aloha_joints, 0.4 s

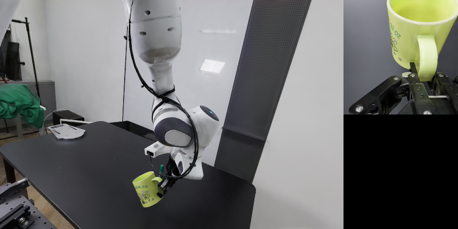R joints -31 25 6 -135 27 149 41, 427 -151 130, -3 32 -95, 100 -1 -3, 19. Camera -14 -370 573, 85 43 -29, 48 -87 13
[-0.541, 0.443, 0.113, -2.362, 0.477, 2.603, 0.708, 0.21]

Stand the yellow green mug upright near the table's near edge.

[-0.752, 0.720, 0.226, -2.140, 0.618, 2.315, 0.430, 0.00]
